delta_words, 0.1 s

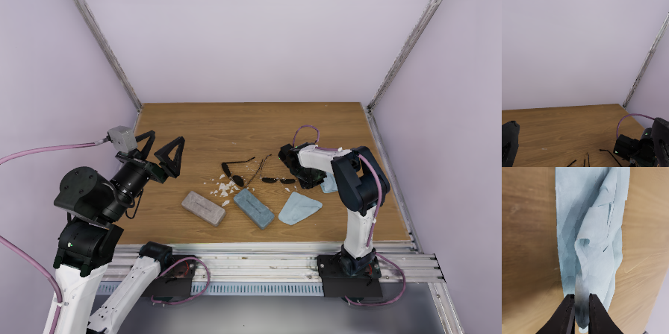R 273 820 428, 63 76 14, 74 -65 18, 8. L -197 414 322, 44 -3 90, 85 -30 -43, 91. Camera 852, 0 86 51, 100 0 0

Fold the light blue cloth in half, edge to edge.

R left 1 tipaway 0 open 14 L right 0
